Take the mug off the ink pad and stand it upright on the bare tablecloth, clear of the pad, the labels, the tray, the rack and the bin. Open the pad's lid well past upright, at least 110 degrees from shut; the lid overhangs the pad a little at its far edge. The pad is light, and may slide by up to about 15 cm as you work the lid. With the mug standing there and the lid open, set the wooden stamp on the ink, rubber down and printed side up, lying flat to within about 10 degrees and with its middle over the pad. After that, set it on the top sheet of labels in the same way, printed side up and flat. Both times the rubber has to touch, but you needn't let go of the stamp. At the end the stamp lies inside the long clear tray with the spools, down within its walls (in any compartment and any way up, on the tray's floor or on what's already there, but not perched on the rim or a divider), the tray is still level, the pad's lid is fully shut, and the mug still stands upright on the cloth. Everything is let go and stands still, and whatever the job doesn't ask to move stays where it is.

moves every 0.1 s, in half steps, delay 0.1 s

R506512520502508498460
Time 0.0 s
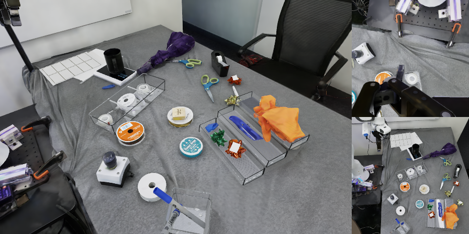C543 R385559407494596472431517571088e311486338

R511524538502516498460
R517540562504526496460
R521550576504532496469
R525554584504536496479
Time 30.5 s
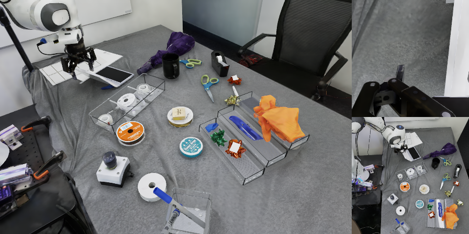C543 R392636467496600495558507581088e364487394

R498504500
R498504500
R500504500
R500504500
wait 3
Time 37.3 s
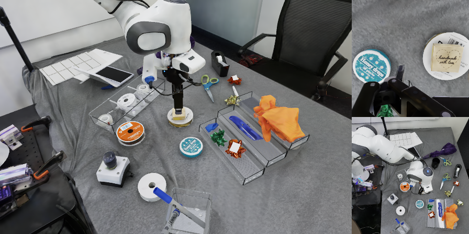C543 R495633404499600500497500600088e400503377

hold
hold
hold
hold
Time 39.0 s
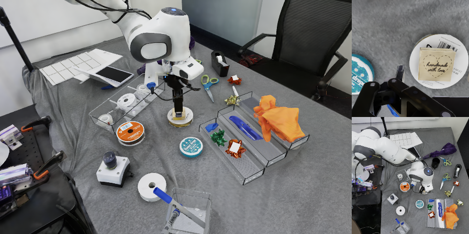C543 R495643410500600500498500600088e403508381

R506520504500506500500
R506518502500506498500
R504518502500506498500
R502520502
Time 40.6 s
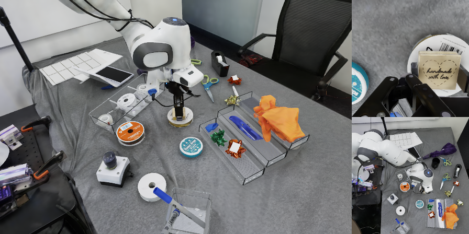C543 R496649411500600500502500600054e406512382

R498500500498500500460
R498500498498498500460
R498500498498498500460
hold
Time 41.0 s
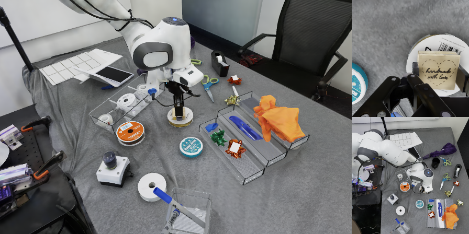C543 R496649411500600500502500600052e406512383

hold
hold
hold
hold
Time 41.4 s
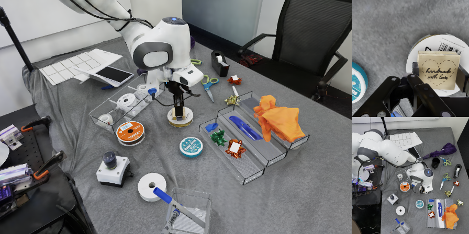C543 R496649411501600500501500600052e406512383

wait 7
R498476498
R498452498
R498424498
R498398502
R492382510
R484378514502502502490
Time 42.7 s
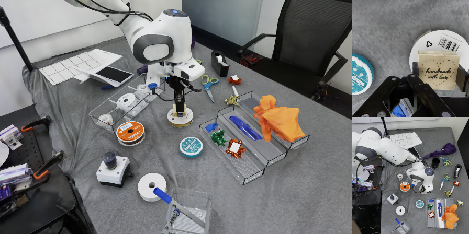C543 R497642411501600499501501600052e403509382

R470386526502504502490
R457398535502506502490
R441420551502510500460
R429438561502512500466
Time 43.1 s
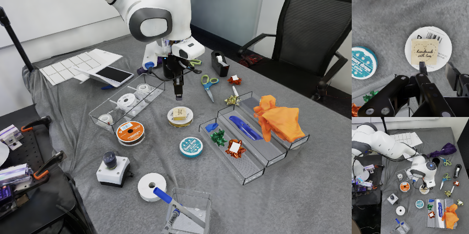C543 R496627414501600499504501600030e398502381

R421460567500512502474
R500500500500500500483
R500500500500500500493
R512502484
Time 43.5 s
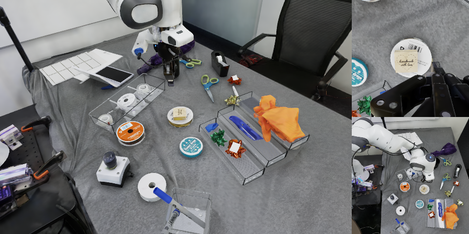C543 R490622422501600499508501600000e393498383

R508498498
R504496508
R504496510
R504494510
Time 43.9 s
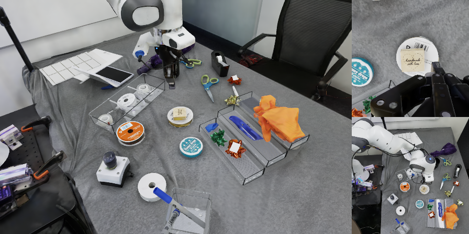C543 R490623420500600498509502600000e393499383

R508510502504494500540
R512526494504492500540
R518542484504492500540
R522552480504494500540
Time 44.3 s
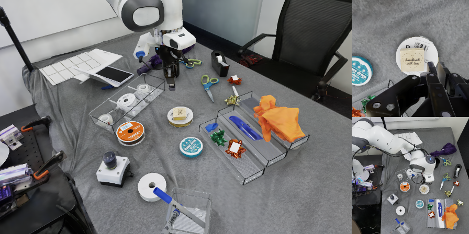C543 R491625419500600498507502600021e395500383

R524558478504494500540
R524556480506492500540
R524556482506492500540
R524554484506492500531
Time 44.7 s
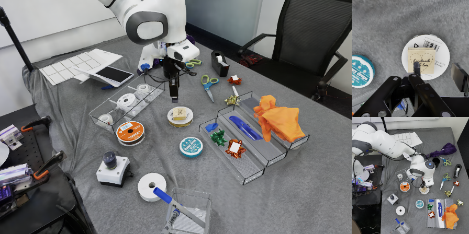C543 R493632415500600498504502600054e398503382

R522552488506494500522
R520550494506496500513
R516536500506496498500
R512534506506498498500
